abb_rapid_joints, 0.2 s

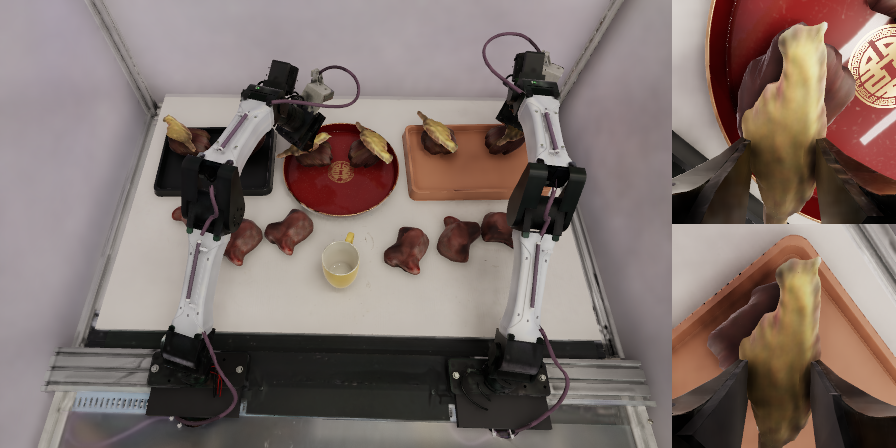R joints -6 145 140 -47 22 22, 595 -421 109, 53 -42 -74, -60 -80 4, 40. L joints -16 143 134 -47 16 23, 553 118 82, 40 -40 -83, -69 -72 1, 42. Camera -179 12 939, 50 2 -87, 3 -100 -1
T_ROB_R: MoveAbsJ [-6.2,144.6,139.9,-47.5,21.9,21.7], vmax, fine, tool0;
T_ROB_R: g_MoveTo 40.5;
T_ROB_L: MoveAbsJ [-16.2,142.8,133.6,-47.0,15.5,22.6], vmax, fine, tool0;
T_ROB_L: g_MoveTo 41.5;

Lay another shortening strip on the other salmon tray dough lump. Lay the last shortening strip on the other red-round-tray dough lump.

T_ROB_R: MoveAbsJ [-6.7,144.8,139.2,-42.8,19.7,20.3], vmax, fine, tool0;
T_ROB_R: g_MoveTo 37.2;
T_ROB_L: MoveAbsJ [-14.9,142.8,133.8,-44.4,20.9,26.4], vmax, fine, tool0;
T_ROB_L: g_MoveTo 40.9;
